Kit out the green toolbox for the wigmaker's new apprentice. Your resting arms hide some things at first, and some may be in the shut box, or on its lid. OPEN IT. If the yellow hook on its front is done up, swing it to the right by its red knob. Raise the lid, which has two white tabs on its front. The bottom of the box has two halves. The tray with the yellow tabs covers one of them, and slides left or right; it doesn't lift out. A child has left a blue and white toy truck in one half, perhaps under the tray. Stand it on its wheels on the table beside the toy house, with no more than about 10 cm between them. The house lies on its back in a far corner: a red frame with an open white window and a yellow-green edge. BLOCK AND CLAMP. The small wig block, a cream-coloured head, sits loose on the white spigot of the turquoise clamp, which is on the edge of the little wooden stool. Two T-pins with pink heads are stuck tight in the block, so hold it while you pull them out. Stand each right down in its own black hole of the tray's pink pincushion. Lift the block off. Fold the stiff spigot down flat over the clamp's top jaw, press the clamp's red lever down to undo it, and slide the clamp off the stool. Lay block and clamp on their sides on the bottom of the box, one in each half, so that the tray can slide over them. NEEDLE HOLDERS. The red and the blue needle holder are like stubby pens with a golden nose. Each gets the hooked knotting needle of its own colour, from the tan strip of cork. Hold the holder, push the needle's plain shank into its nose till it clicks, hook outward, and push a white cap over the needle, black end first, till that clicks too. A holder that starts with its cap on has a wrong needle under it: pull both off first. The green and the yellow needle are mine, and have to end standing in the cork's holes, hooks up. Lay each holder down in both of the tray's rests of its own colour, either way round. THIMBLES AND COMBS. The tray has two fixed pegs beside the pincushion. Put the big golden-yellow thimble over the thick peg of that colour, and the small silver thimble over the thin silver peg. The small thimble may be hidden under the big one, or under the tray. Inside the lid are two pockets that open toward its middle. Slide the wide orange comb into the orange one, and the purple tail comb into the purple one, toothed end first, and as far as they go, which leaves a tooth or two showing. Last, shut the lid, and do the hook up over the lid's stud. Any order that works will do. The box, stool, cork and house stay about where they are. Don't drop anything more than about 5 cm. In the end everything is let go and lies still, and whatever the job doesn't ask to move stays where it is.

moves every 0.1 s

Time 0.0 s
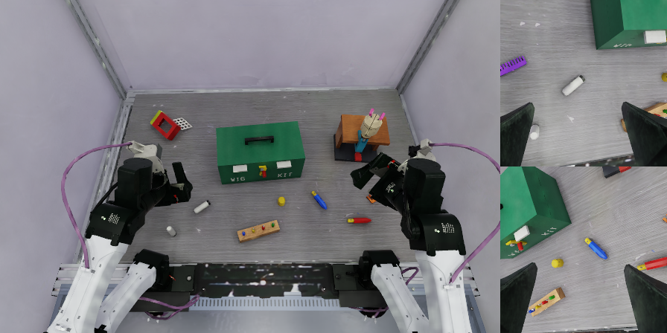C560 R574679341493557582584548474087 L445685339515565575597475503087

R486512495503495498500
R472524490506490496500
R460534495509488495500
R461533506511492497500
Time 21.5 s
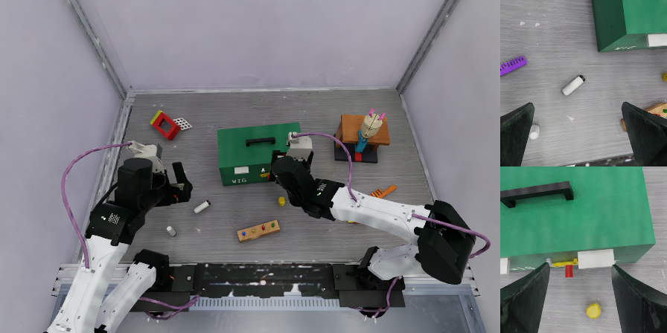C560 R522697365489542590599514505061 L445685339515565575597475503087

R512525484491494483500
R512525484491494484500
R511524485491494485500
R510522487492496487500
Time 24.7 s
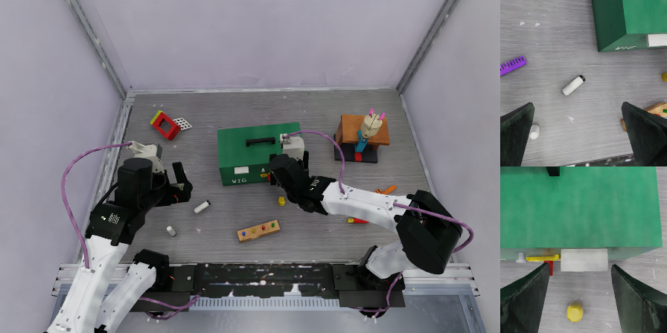C560 R524708368491552585600501510061 L445685339515565575597475503087

R501495505
R500495504
R498495503
R497496502
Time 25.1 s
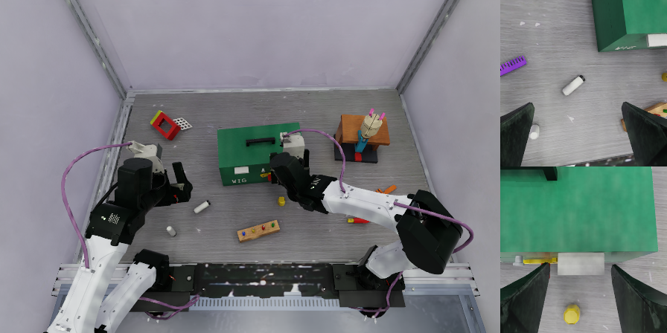C560 R525707369491552585599500510061 L445685339515565575597475503087

R498497501
hold
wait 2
R500501500500500501494
R500501500500500501494
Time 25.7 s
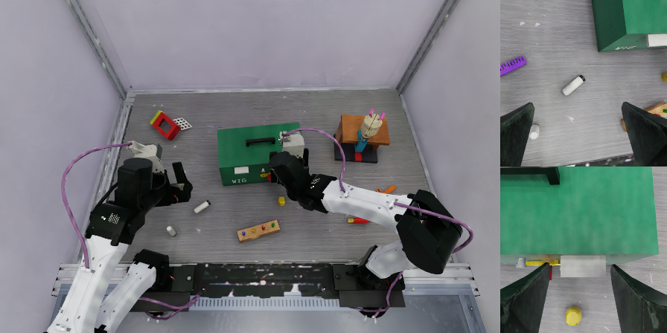C560 R524707369491551585599500510058 L445685339515565575597475503087

R500501500500500501487
R501501499500500500487
R501501499500501500487
R499501499500500501487
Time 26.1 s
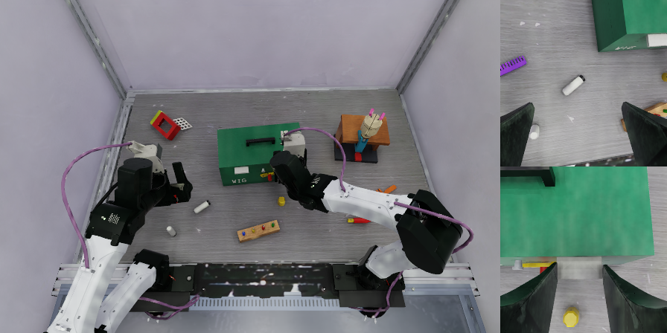C560 R525707369492551586600500509044 L445685339515565575597475503087

R498501499500500501487
R498501499500500501494
R498501499500500501494
R499501499500500501494
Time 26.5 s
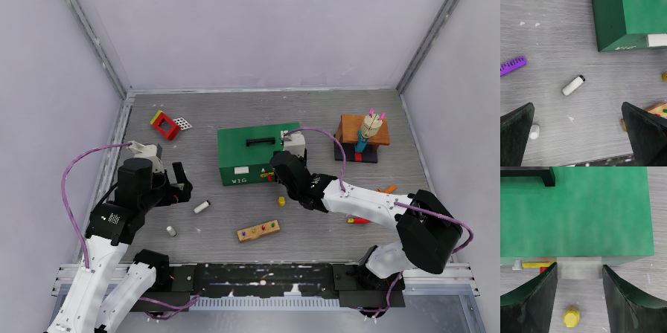C560 R525707369492551586600500509044 L445685339515565575597475503087

R499501499500500501504
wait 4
R500493502
R500486504499500501500
R500476508
R499466512
R498456518499500500500
R498448523
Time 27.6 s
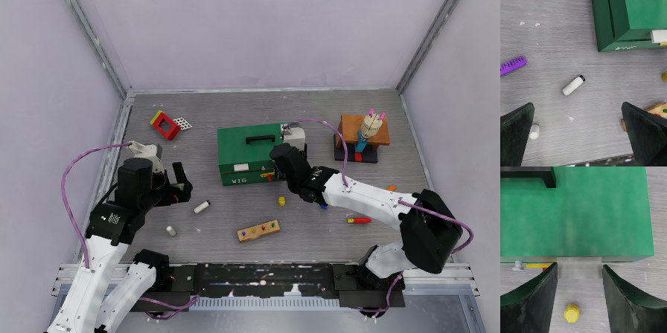C560 R525703371492556583600499510044 L445685339515565575597475503087

R497443531501500501500
R496439538503500501500
R495439546504500502500
R494441553505500502500
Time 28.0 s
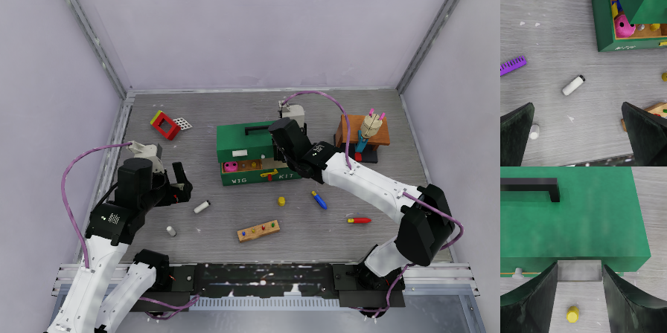C560 R524689379493559581599498510044 L445685339515565575597475503087

R494449558505500502500
R493457560504500502500
R493469561
R493478559500500501500
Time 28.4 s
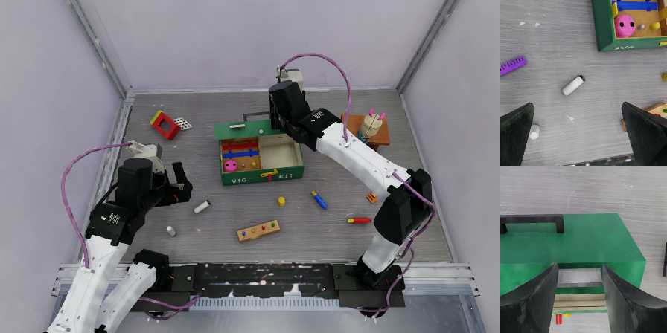C560 R522676397494555583600499508044 L445685339515565575597475503087

R493488556
R494496553497498500500
R495504546496497499500
R497509542495497498500
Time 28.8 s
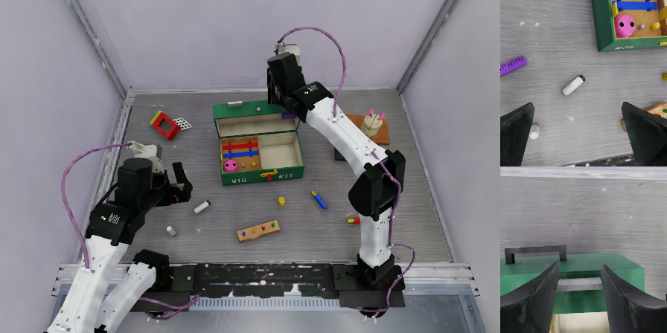C560 R521673416495554584600502505041 L445685339515565575597475503087

R497513536494496498500
R496516529494495497504
R496516520493495497500
R497516513493495496504
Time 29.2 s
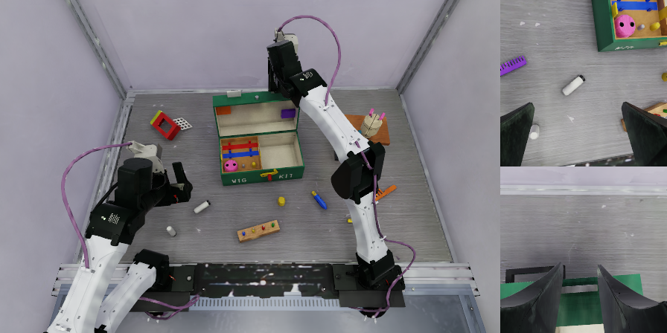C560 R521676429496554584600502503034 L445685339515565575597475503087

R496513503494494496504
R497511496494494497500
R497508490494494497525
R496508489494494497526
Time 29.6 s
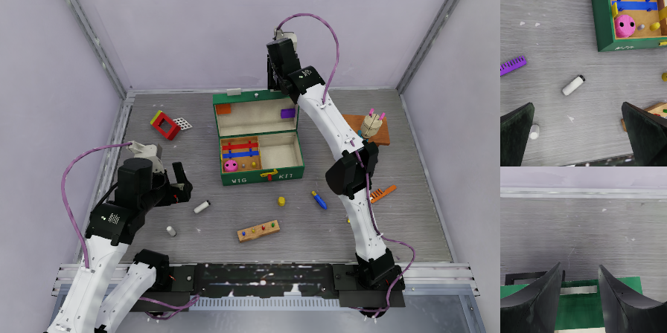C560 R520677431495555583600503504045 L445685339515565575597475503087

R497508490494495497520
R500507491495496496500
R503504494497498496500
R504501497499499497500
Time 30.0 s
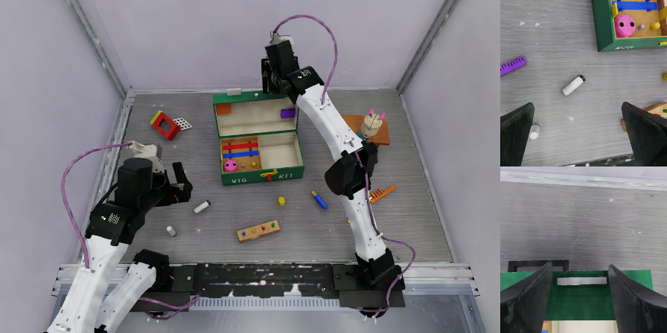C560 R519679428492559580600502509056 L445685339515565575597475503087

R504499499
R503498500
R503497500
R503497501
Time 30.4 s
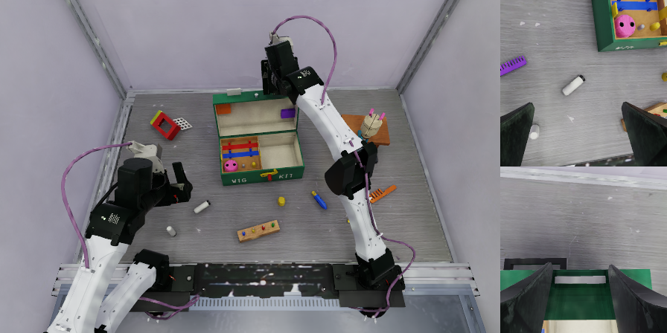C560 R519680428492560580600500510056 L445685339515565575597475503087

R502495501
R502495501
R502495501
R502496501
R502496501
R502496501
R502496499
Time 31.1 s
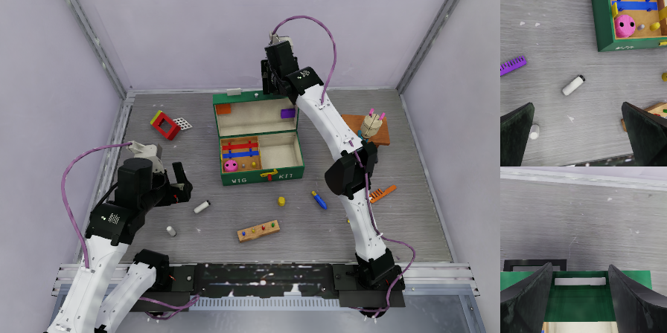C560 R519680429492559580600500510056 L445685339515565575597475503087

R502496499
R502496499
R502496499
R502496499
R502489489
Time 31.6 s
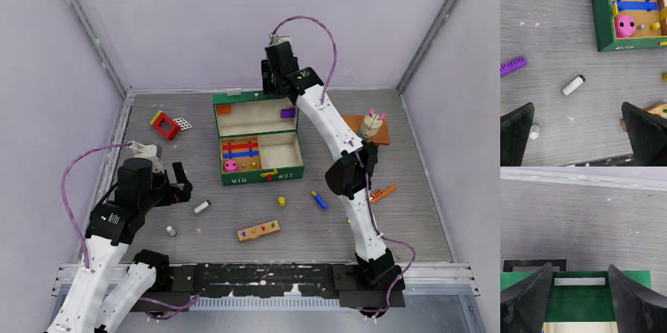C560 R519680429493559580600500509056 L445685339515565575597475503087

R503482478
R501480469499500501500
R494479465499499503500
R490482460498499505500
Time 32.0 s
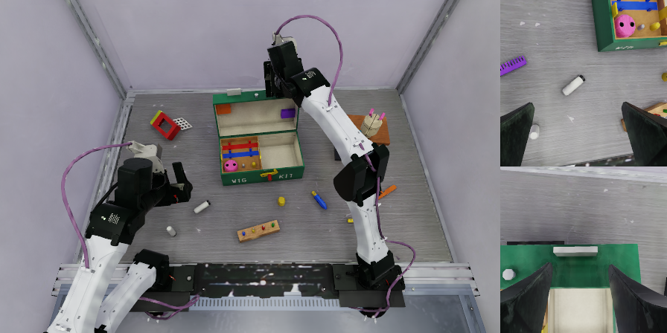C560 R521675420492560580600500510056 L445685339515565575597475503087

R491491456496500506500
R502497445493503507500
R513498438492506508500
R533498437491510509500
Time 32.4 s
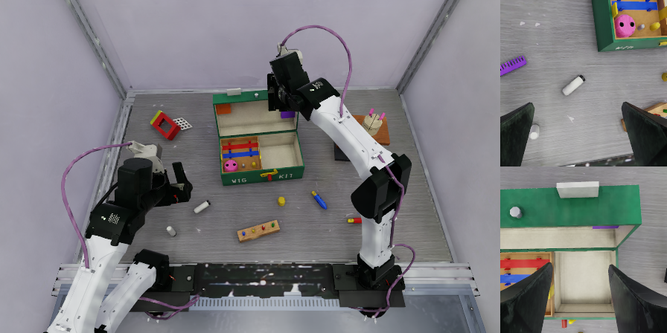C560 R523673402491565575600504508056 L445685339515565575597475503087

R548497441491514508500
R561503449490518507500
R568512457489520505500
R574522462487523502500
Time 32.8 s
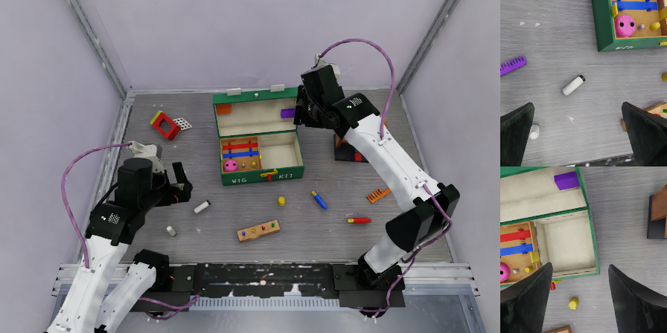C560 R542670385498569572599511492056 L445685339515565575597475503087

R575527463486523501500
R573528461487523500500
R573528459487524500500
R570530456487525500500
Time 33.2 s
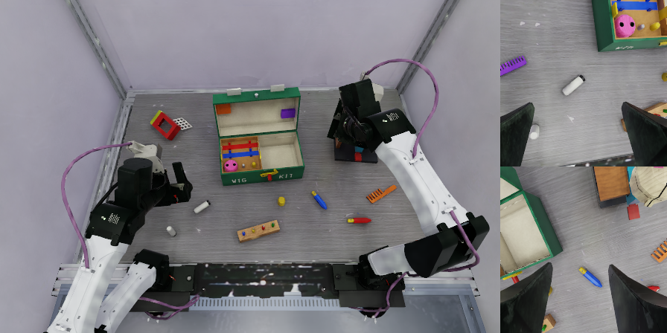C560 R566676372514575564594510467056 L445685339515565575597475503087

R568532456487526500500
R565542457486527501472
R563550459485528502472
R558561467485527503479
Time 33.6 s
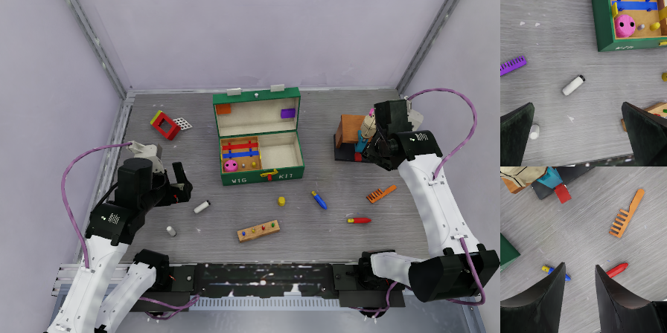C560 R588686358530581550580506441029 L445685339515565575597475503087

R553567476485526504500
R546573493488523506500
R541574508492521507500
R535572522495517507500
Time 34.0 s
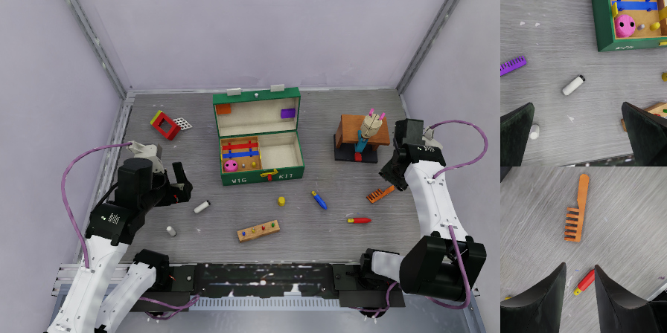C560 R604706350539588528562498421028 L445685339515565575597475503087

R531569529497513507500
R525556531500509506500
R521546529501507506500
R513532523502504505500
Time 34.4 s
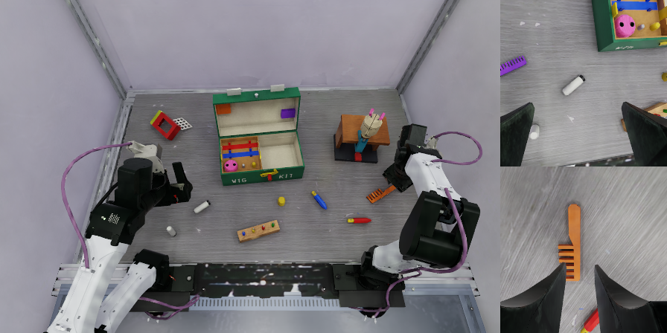C560 R613722356538590522553498415028 L445685339515565575597475503087

R507524517501502504500
R502517510500501504500
R499514506499500503500
R498514502498500504500
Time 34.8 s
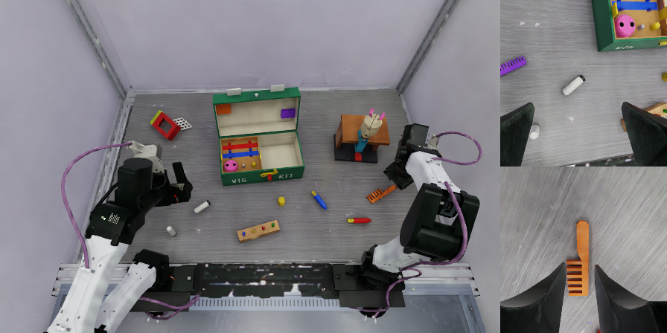C560 R615724360538589525552501414028 L445685339515565575597475503087

R497514500497500504500
R497514499496500504500
R496515498496500504500
R497513498496500504500
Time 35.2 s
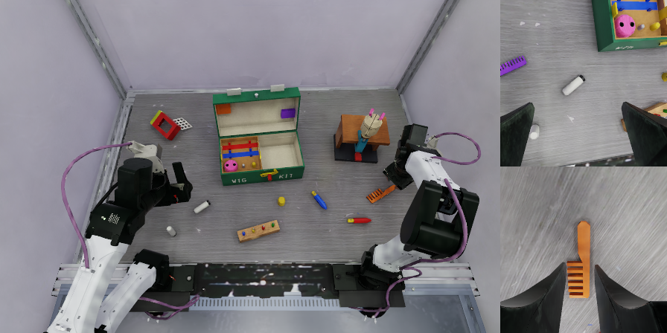C560 R614726360537590523552501415028 L445685339515565575597475503087

R498508499498500503500
R499503500
hold
hold
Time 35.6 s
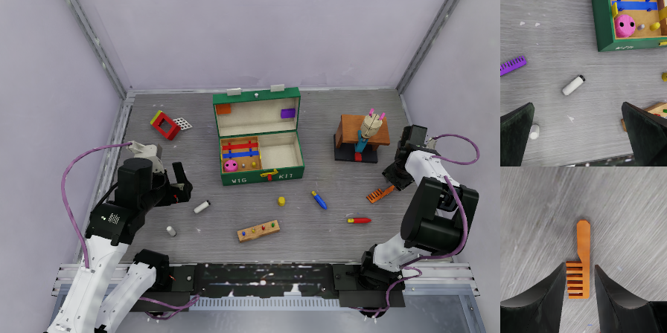C560 R614727360535591522552501415028 L445685339515565575597475503087

hold
R501509499
R501518498500501499500
R501523497
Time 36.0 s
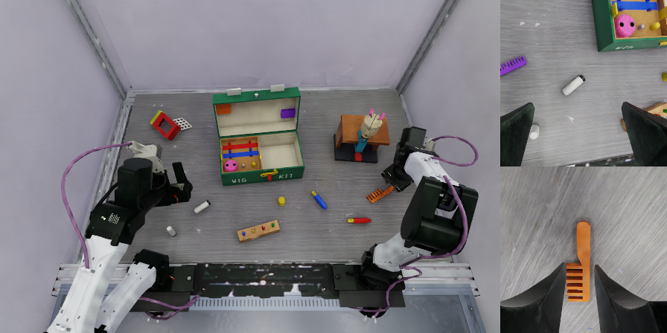C560 R614730359535591522552501415028 L445685339515565575597475503087

R501522498
R502514502
R503509505
R503506504
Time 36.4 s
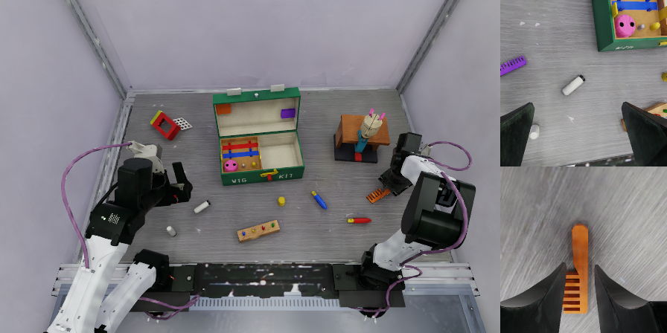C560 R614735359535591521552500414028 L445685339515565575597475502087

R502506502
R502505500
R502503500
R502502500
